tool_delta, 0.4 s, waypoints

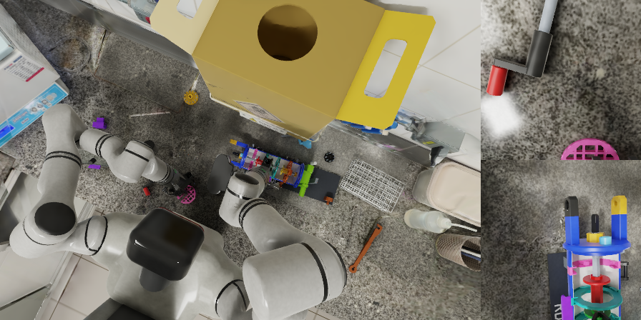R 79 811 61, 24 95 22, 32 -29 90, 26. L -175 909 8, 18 97 -18, 72 -1 69, 30. Camera 933, 0 99 11, 100 0 0

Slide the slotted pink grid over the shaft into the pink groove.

R500500500500500500501 L499501507500500500501
